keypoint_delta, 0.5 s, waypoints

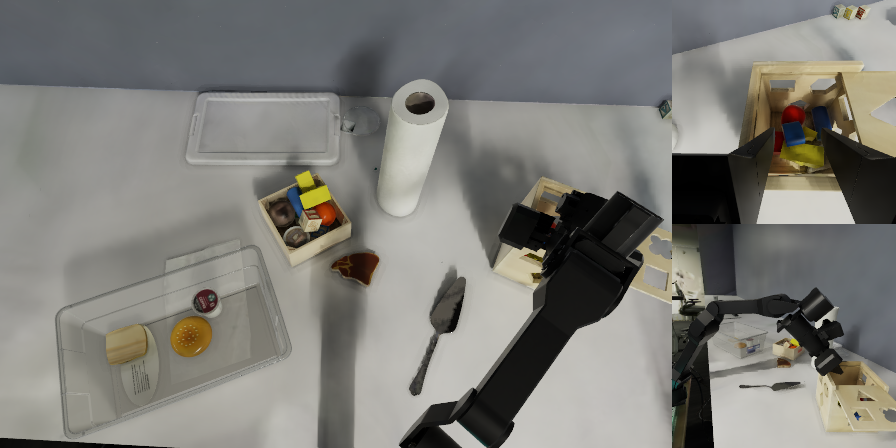R 360 630 303, 33 70 64, 89 -1 -45, 43. Camera 779, 0 89 45, 100 0 0

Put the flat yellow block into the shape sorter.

R408464489470493507471491535
